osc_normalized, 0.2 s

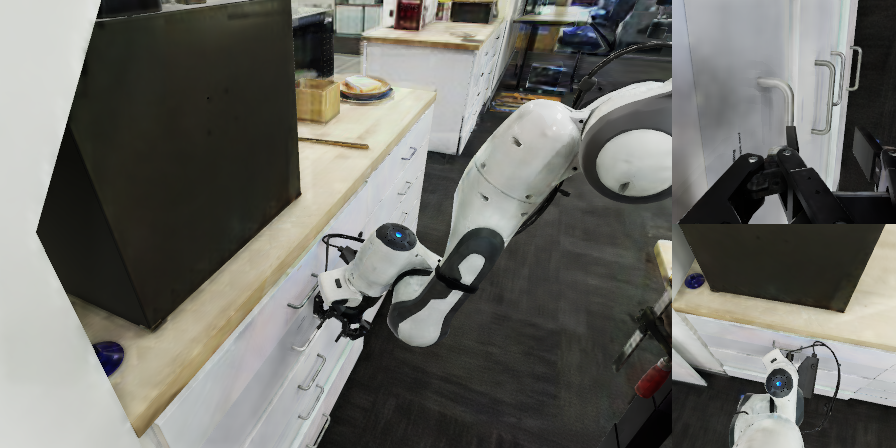R 709 -50 -244, 39 -1 -92, -92 1 -39, 46. Camera 446 483 467, 35 -75 -57, -91 -42 0

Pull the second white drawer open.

[0.043, -0.010, -0.002, -0.002, 0.014, -0.005, -0.04]
